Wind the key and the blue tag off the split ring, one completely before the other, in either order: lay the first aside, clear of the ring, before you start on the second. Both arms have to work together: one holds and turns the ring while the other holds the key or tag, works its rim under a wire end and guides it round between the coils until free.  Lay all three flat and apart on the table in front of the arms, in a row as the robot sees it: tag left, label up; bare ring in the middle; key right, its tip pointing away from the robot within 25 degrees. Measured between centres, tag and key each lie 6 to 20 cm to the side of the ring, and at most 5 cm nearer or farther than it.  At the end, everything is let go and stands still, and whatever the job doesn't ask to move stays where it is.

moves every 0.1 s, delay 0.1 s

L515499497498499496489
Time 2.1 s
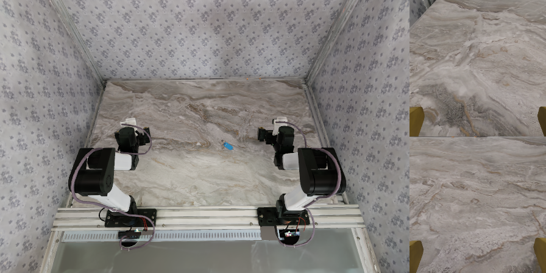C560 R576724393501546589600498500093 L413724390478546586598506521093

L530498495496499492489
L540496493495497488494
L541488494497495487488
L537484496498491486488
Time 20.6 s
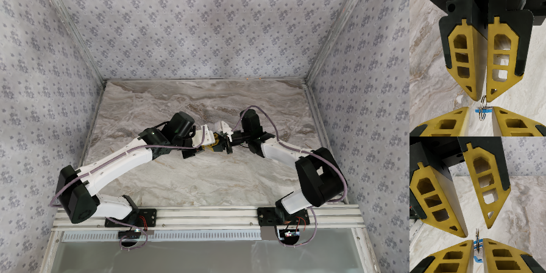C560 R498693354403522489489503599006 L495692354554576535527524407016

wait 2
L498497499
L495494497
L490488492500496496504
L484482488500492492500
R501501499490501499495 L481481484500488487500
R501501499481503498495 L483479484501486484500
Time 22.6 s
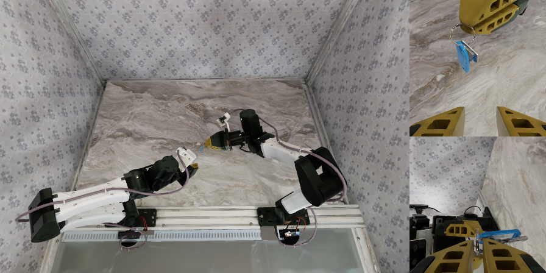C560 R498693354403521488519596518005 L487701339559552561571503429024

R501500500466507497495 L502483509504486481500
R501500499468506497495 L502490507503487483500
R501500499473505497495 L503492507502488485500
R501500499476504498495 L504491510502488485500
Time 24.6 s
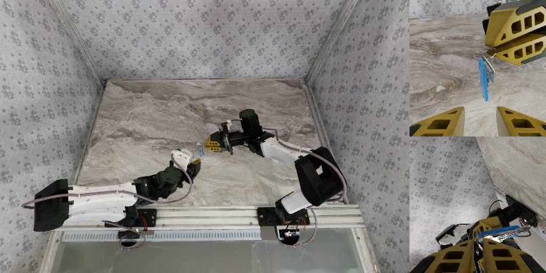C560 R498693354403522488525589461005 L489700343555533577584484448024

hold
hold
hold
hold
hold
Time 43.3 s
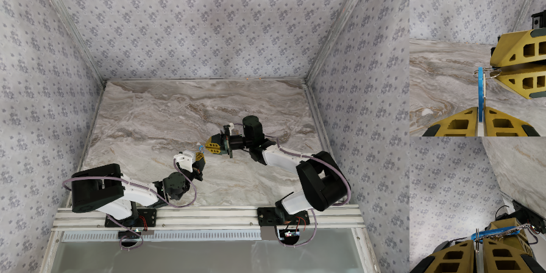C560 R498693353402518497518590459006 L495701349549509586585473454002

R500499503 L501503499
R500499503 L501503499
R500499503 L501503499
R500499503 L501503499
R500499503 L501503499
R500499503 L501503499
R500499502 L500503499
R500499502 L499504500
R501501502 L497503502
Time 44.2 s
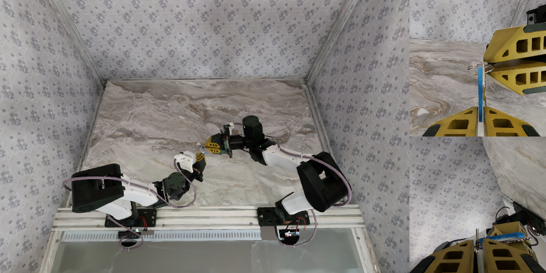C560 R498693353402518498518590460006 L496702348552509585583472452002

L497503502
L497503501
R501501500500508502495 L497503501500507503499
R501501499501515504495 L497503501501515505499
R501501498502520507495 L497502499502523506499
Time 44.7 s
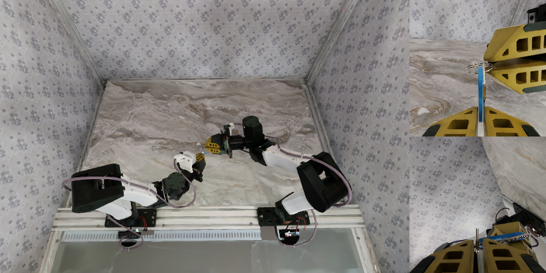C560 R498694353402518501517590460006 L495702348554510584583473450002

R502498499502521508495 L499499497504525506499
R502497499502520509495 L500498496505526505499
R502498498502519509495 L501498496505526504499
R503497497504517509495 L501498496506526503499
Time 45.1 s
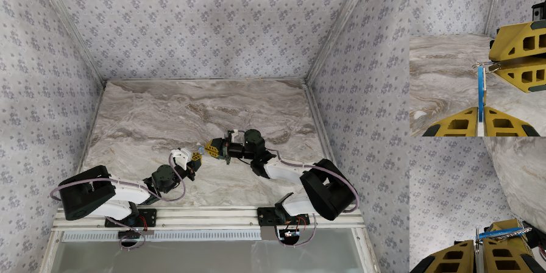C560 R498695352403514522505592461006 L493704349570512570571479433002

R503496496505515509495 L502497495507526502499
R503494494507511509495 L502496495509526501499
R504494492509509509495 L503495495510526499499
R503493491511504508495 L503494495512526497499
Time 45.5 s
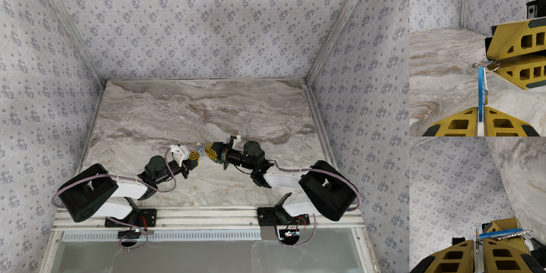C560 R498697351407510537496594465006 L493706349585514551553483417002

R502492490514501508495 L504492496513526496499
R502489493513500507495 L503489498511519496499
R502486491516496506495 L504486499510518496499
R502486489519492505495 L503486499510518497499
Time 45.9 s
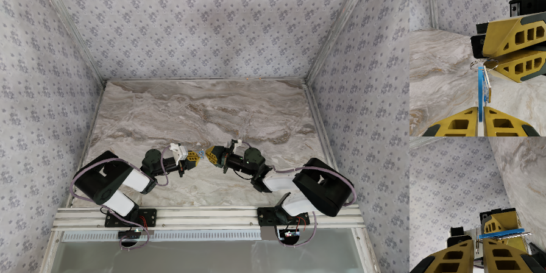C560 R499698349408506539494596472006 L493708348594510532533487406002

R502490490517491504495 L503490499508516498499
R501493489513491503495 L503493498506512499499
R501493489509493503495 L503493499504507499499
R501494490506495503495 L503494501503504499499
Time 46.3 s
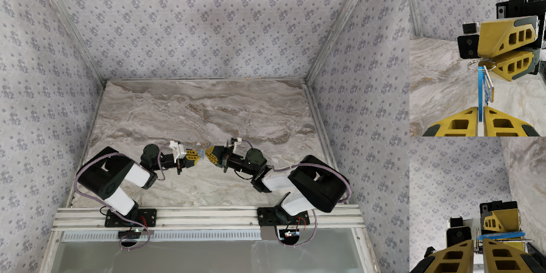C560 R498697348407501536494598482006 L493706347598508520521492403002

R501495492505496503495 L502495503503502499499
R502495493504496503495 L502495504502502499499
R501496494504496503495 L502496504
R500496495503497502495 L501497504
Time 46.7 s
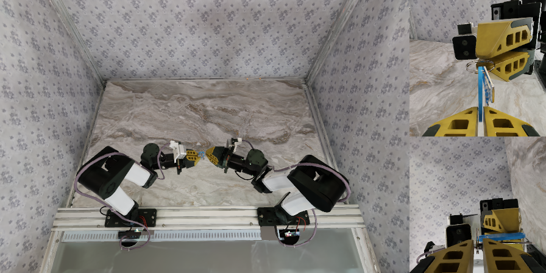C560 R499696348406498534493599485006 L493705347598507516517493402002

R499498495502497502495 L500499504
R499499496 L499500504
R499499497 L499500504
R499499498 L499500505
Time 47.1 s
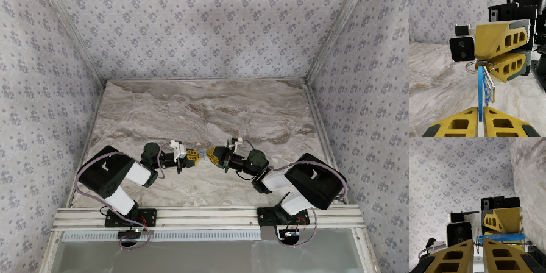C560 R499696347406496533491599487005 L494705346599506514515494401002

R499499498 L499499504
R499499498 L499500504
R499499498 L499500504
R499499498 L499500504
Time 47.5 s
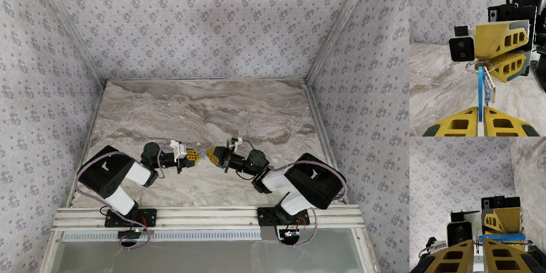C560 R499696347406496533491599487005 L494705346599506514514494401002

L499500504
L499500503
L499501503
L499500503
L499501503
L499500503
L499500503
L499500503
L499501503
L499501503
R500501495505494498495 L499501501502503501499
R500501492511489497495 L500502500505507501499
R500503490516485495495 L500502498508512500499
R499505491519483494495 L502503493511515499499
R498504489520481493495 L501503492514516498499
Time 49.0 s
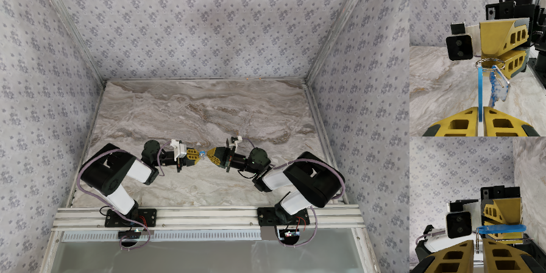C560 R500696346403495524493600493005 L494705347599506509509499400002

R497502487522480494495 L500500491517517498499
R498502487523479494495 L500498491518518499499
R498505487522479493495 L499501490517517501499
R499509489520481492495 L499506490515516503499
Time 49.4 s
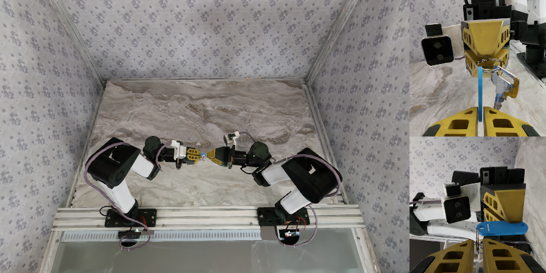C560 R500694343400495506496599513005 L495704347600503496495517402002

R499513488517482492495 L498509489512515505499
R499512490515483492495 L498509489510512505499
R499510491514484493495 L497507490509510505499
R500510491513486493495 L497507490509508506499
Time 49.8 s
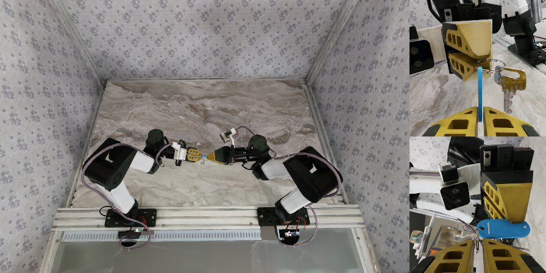C560 R500695341401501489497595531005 L495704346599507485483533407002

R501509491513487494495 L498506490510507506499
R502508491513487494495 L498505490511506506499
R503508491513487494495 L498505490511505506499
R503509491512488494495 L498505490511505507499
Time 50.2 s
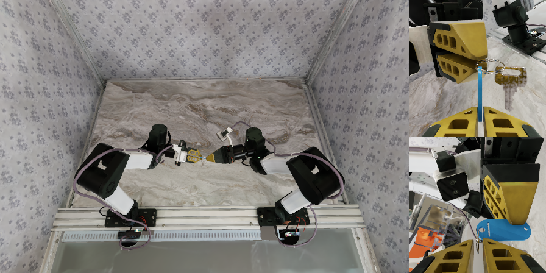C560 R499696340403507477495589545005 L495704345597514482477544413002

R504509491511489495495 L499505490511504507499
R505509491511490495495 L499504490511504508499
R506508490510490495495 L500504489512504508499
R506507489510490496495 L500503488512504509499
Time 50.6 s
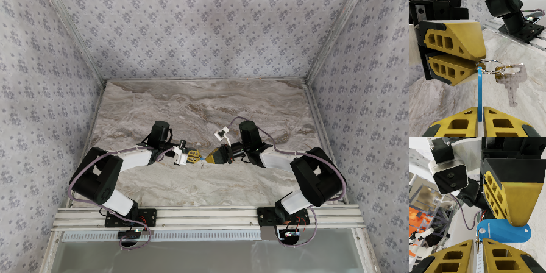C560 R499697339406513468492581558005 L494704345596522482473552419002

R507507487510490496495 L500502488513505509499
R507507485510489496495 L500502487513505511499
R507508484510489496495 L500502486514506513499
R507509484511489497495 L499502486515506516499
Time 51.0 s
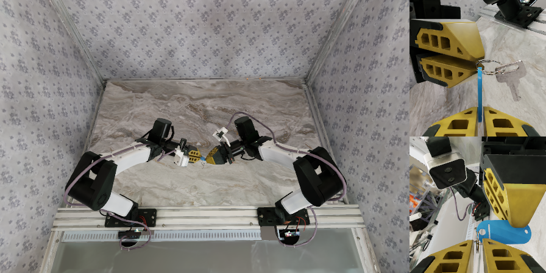C560 R499697338409519464487570570005 L495703345593533485467561428002

R507511483512489497495 L498504485515507519499
R506511483512489498495 L497504484514507521499
R505511483512490499495 L497503484514507522499
R505510483512491500495 L497502484513507523499
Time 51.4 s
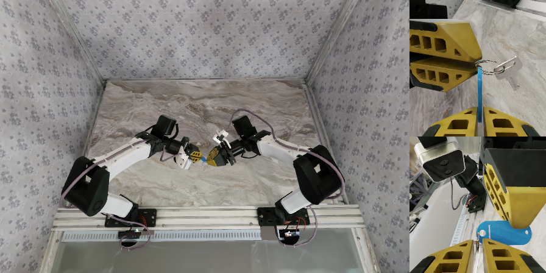C560 R500698337411524460479555581005 L495702344585551488453564439002

R504509483511492500495 L497501484512507523499
R504507484511494501495 L497500485511508523499
R505507484510495502495 L497499485510508523499
R506507484510496504495 L498499485509508523499
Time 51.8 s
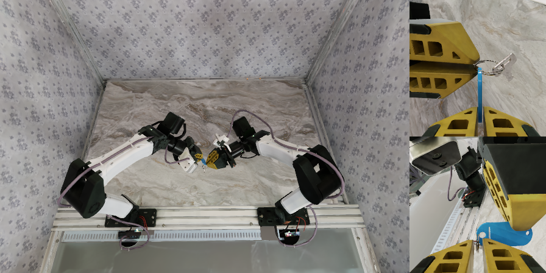C560 R500699335413526459470539587005 L494701343569572494436557449002

R506507485510497505495 L500500486507507523499
R506508486508498505495 L500500486505507524499
R506508487508498506495 L499500487504506524499
R506507487507499507495 L500499487503506524499
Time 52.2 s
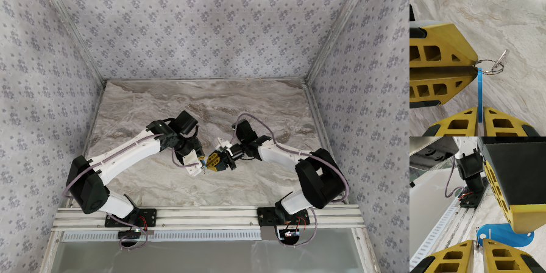C560 R500699333411523460465523591005 L495700341548588499420543458002

R505507488506500507495 L499499487503505524499
R504506489504501507495 L499499486502505523499
R503506491502501506495 L498499488501503522499
R503506492501501505495 L498499489500502520499
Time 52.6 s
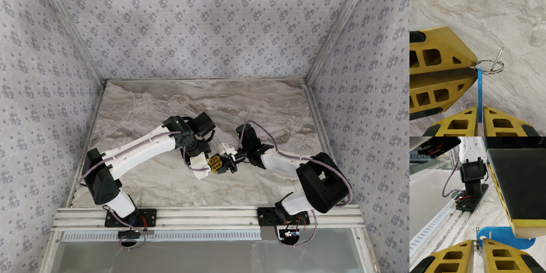C560 R501700331409517462463506593005 L497699340525597503409524466002

R502506493500501505495 L498498490500501519499
R502506493498501502495 L497500490499500513499
R502507494495500499495 L496502491498500508499
R501509495493500497495 L496504492497500504499
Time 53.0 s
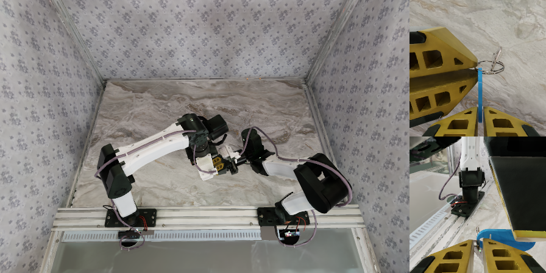C560 R501698330407511464464496593005 L498697339510599506406511468002

R501511496493500496495 L496505493497500503499
R501511495493500496495 L496506493497500503499
R501512495493500495495 L496506492497500503499
R502512496493500495495 L497506492497500503499
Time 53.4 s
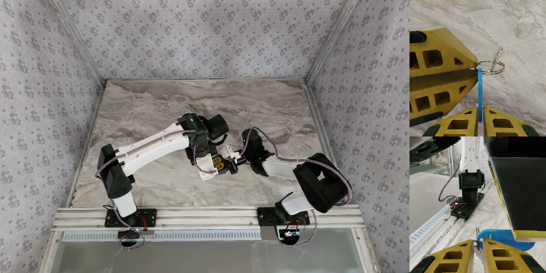C560 R501698330407510464464496593006 L497697339509599506406511467002

R502511496493500495495 L497506493497501503499
R502511497493500495495 L497506493497501503499
R502511497494500496495 L497506494497501503499
R502510498494500496495 L497505494497501502499
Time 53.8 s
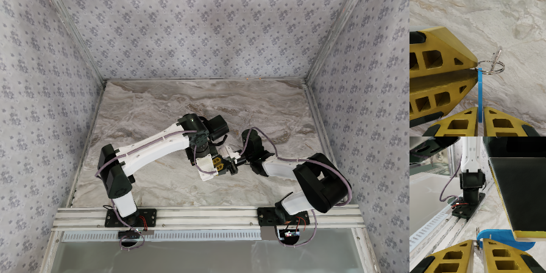C560 R501698330407510464463497593006 L497697338508600505406510467002

R502508498495500497495 L497504495
R501506499496501497495 L497502496
R501504499 L498500497
R501503500 L498499498
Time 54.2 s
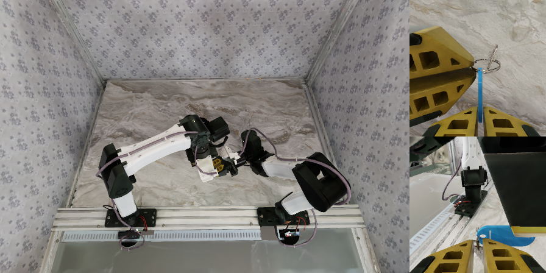C560 R501700329408511463463501593006 L497698338507600504406508467002

R500502500 L499499498
hold
hold
hold
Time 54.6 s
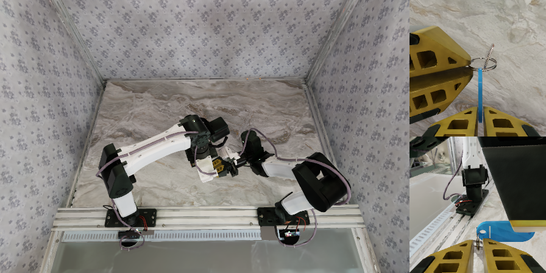C560 R501701329408511463463503593006 L497698337506600503406507467002

hold
hold
R500500502501501500514
R500500502501501500512
R500499502501501500509
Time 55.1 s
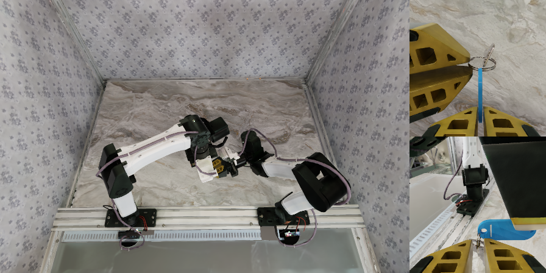C560 R501701328408512462463505593012 L496698337506600504406506467002

R499496506503502502500 L503499497
R499495507504502502500 L504499495
R498495507504502502500 L504499495
R504494509504502502500 L504499495
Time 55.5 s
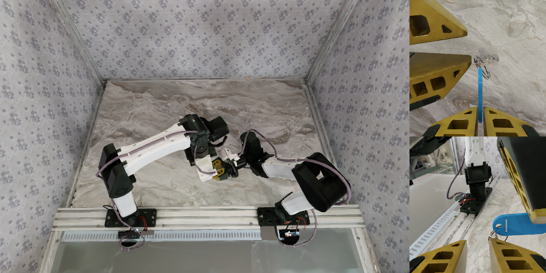C560 R502702327409512461462507592017 L495698339504600505406506467002

R510494511504502502500 L504499495
R521493513504501502505 L504499496
R530490516504500502505 L503499497
R536489515503499502507 L502499498499488499499
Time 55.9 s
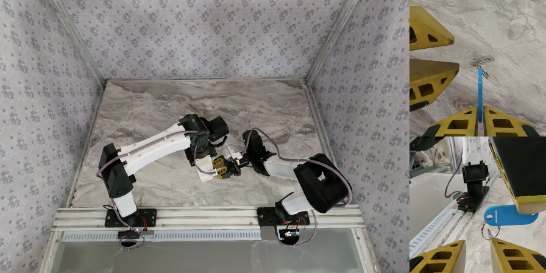C560 R505702331408512464464505593020 L496698338505600504406506467002

R541492509 L502499499499476499499
R534498502497500499500 L501499500498461498499
R528499503494503497500 L501499501497450498499
R521492505495507497500 L501499501496440497499
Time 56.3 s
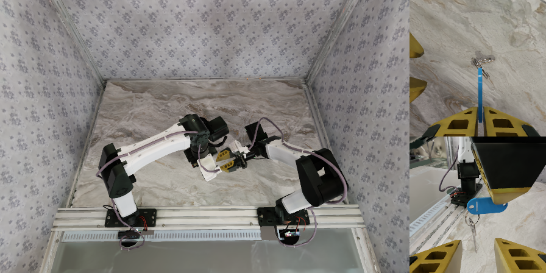C560 R511701337407515465465499594025 L496698338506600503415506447002

R512489504497508498500 L501499501495434497499
R503493502497508497500 L501499501495428497499
R499495509498509496500 L501499501495423497499
R497497516499510495500 L501499501494419497499
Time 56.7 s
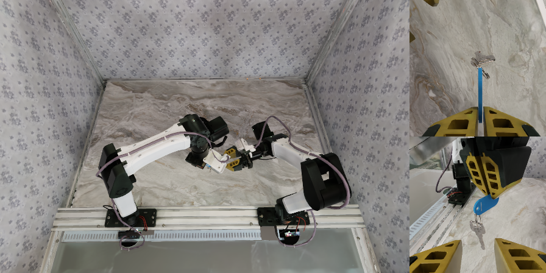C560 R515698338405515472472502596025 L496698338506600503461505408002

R496499519500511494500 L501499501494417497499
R496499519500512494500 L501499501494417497499
R495499518501512494500 L501499501494417497499
R495498518502512494500 L501499502494419497499
